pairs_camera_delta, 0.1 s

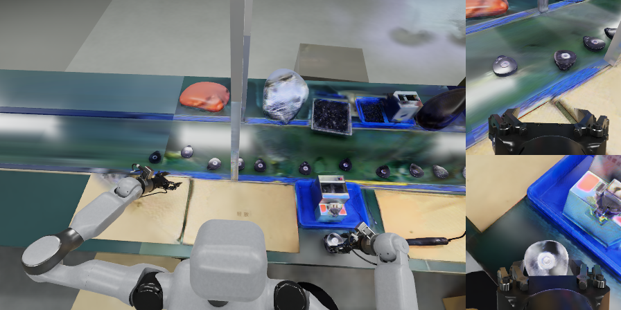R 463 390 1153, -28 26 93, 75 -55 38, 69. L -293 119 1308, 45 -7 89, 78 51 -36, 87. Camera 1243, 0 -56 -83

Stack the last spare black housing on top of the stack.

R: position x=+1 y=+1 z=+7 rotation rx=+0.3 ry=+0.0 rz=-0.2 grip=-15 | L: position x=+0 y=+0 z=+0 grip=+1
